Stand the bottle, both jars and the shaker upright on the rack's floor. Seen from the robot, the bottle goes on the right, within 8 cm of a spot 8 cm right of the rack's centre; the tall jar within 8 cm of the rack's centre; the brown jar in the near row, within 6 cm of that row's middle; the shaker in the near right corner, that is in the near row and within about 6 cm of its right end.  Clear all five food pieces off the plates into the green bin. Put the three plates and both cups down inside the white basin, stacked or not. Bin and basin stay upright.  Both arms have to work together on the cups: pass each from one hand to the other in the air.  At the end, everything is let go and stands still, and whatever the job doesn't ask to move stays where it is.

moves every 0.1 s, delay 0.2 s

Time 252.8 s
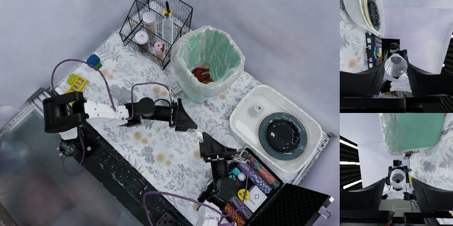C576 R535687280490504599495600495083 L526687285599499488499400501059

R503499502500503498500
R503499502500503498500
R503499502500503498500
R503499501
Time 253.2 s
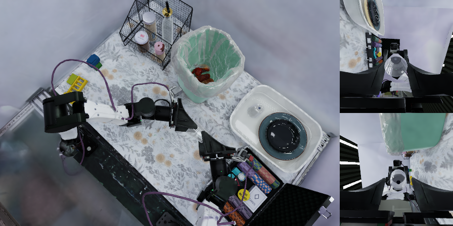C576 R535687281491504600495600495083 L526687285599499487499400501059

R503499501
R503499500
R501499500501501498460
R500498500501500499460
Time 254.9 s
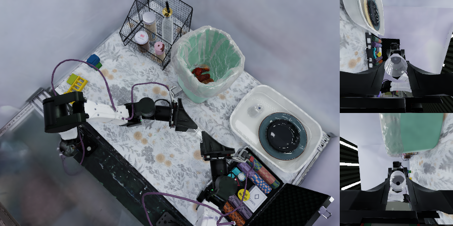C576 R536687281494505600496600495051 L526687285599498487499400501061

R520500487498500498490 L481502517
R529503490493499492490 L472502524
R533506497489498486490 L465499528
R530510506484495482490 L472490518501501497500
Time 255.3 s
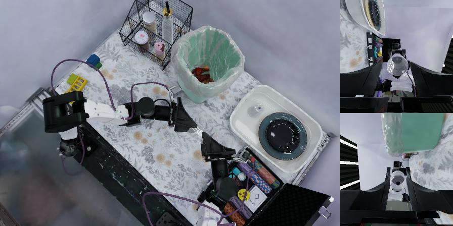C576 R540686279495505600500600495051 L523690288599501488502400502084

R527518507480494481490 L482486505502503496500
R527526505477494482490 L490488495502504496500
R528533503475495483490 L492491494501503498500
R529537503474496483490 L493492495501502498500
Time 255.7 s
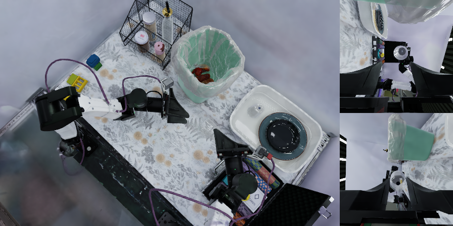C576 R549681284496514599525596488051 L518690295599501489501400502084

R528540502473496484490 L493492495
R529539501473497483490 L494493496
R531537500474498483490 L496495498
R531536499475498483490 L498498500
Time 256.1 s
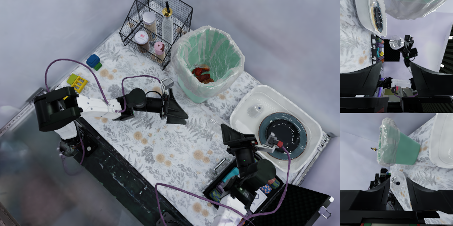C576 R558683288497531595547584474051 L517688294599500488500400501084

R531535498475498483490
R530534497475498482490 L500502500
R530532498475498482490
R528530498475498482490
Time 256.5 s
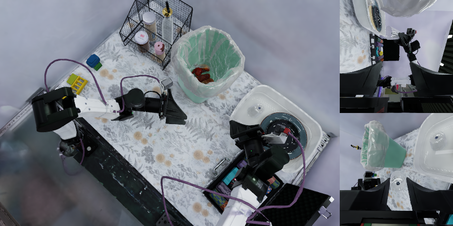C576 R568687291506546588565565461051 L516687293599499487499400501084

R527530499476497482490
R527530499476498482490
R528530498476498482490
R529529498476498481490
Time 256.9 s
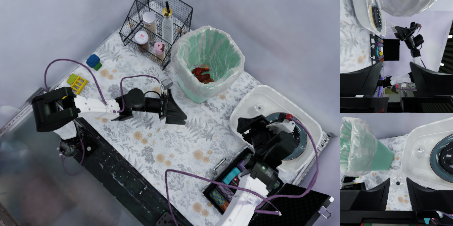C576 R578689295517558580579541454051 L516687293599499487499400501084

R529527498477498481490
R521524495481499488490
R516524497485500493490
R513523499488501497490
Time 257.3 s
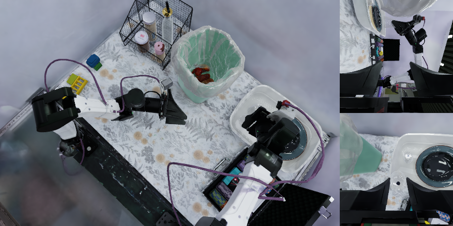C576 R586692298529564571586514452051 L516687293599499487499400501084

R511522502490501499490
R509522503491501500490
R506521502492500501490
R505519501493501502490
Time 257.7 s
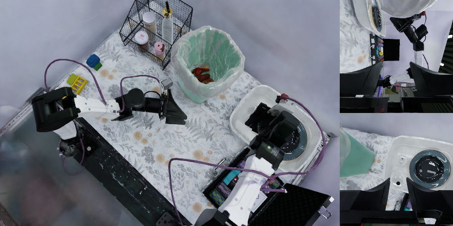C576 R590694300533566567587505451051 L516687293599499487499400501084

R505518501493501502490
R505518501493501502490
R504519501493501502490
R502519498494501504490
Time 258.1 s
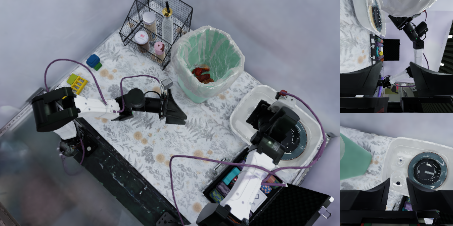C576 R592695302536567565587501451051 L516687293599499487499400501084

R500519496494501504490
R499517495495501505490
R499516495496501505490
R499515495496501505490
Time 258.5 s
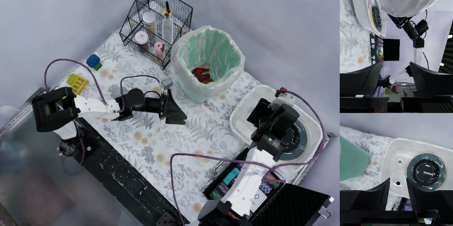C576 R593696303536567564588499452051 L516687293599499487499400501084

R498516495496501505490
R499514496496501505490
R499511496497501504490
R500505497
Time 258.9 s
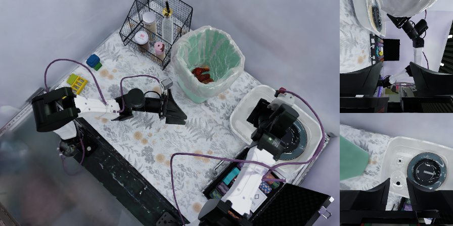C576 R592698303535570563588500452051 L516687293599499487499400501084

R500500498
R500497499
R500497500
R500497500
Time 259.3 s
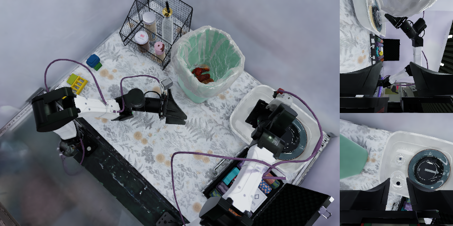C576 R592701302534572561588500452051 L516687293599499487499400501084

R500497500
R500497501
R500497501
R500497501
R500497501
R500497500
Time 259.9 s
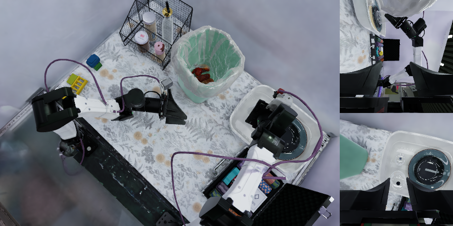C576 R592701302533572561587501451051 L516687293599499487499400501084

R500499500
R500501500
R500514501
R500527501
R500539501
R500541500
R502526503
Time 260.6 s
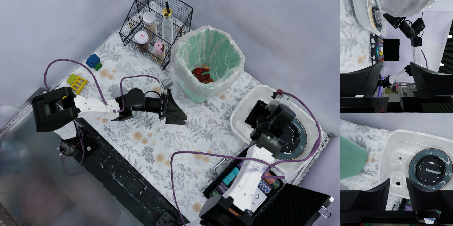C576 R592707302533573560587501451051 L516687293599499487499400501084

R504522505503500498490
R504520505503500498490
R503525503
R501528501
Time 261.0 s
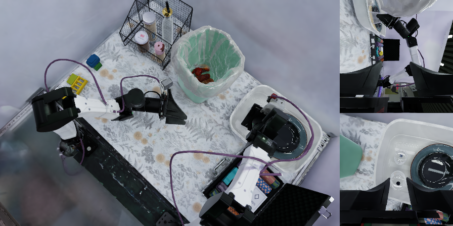C576 R592712302534572561587501451051 L516687293599499487499400501084

R500524501
R500524500
R500526499
R499528499
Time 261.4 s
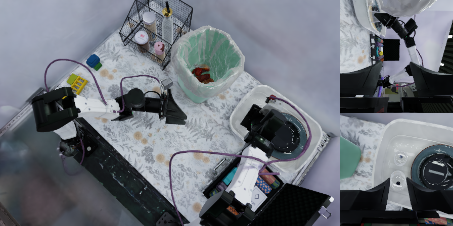C576 R592715303535570562587501451051 L516687293599499487499400501084

R499529499
R499529498
R499527498
R498524497
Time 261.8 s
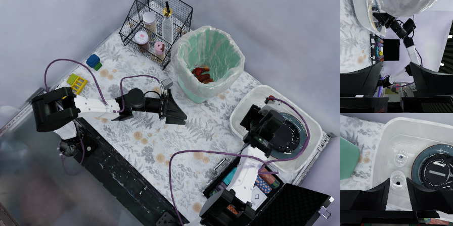C576 R593718303535570563587501451051 L516687293599499487499400501084

R498521498
R498520497
R498519497
R498519497
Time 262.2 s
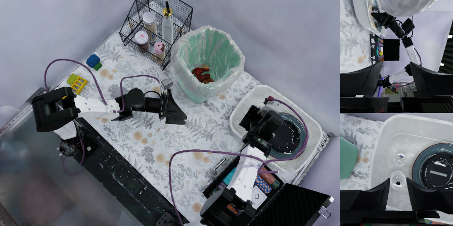C576 R593719303535570563587501451051 L516687293599499487499400501084

R498518497
R499512498
R500505499
hold
